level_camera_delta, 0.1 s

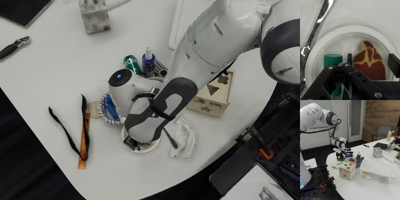R -24 900 284, 17 96 -22, -52 -10 -85, 62. Camera 918, 0 89 45, 100 0 0

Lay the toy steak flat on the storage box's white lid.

R501499500500501499501
